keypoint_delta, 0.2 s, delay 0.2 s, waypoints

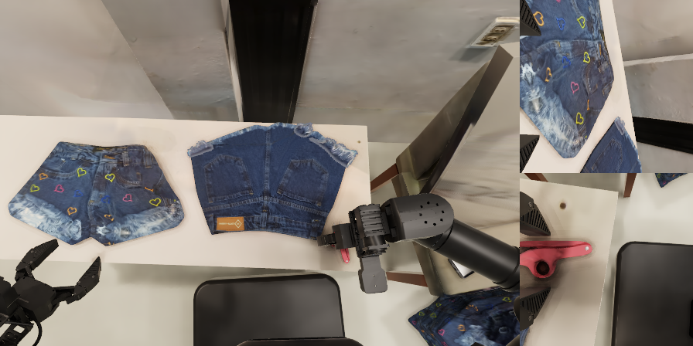R 211 904 55, 0 100 0, -99 0 -13, 63. L -422 795 33, 28 59 76, 94 1 -35, 108. Camera 913, 0 97 26, 100 0 0

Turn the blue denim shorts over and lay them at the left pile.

R500504501496501500505501501
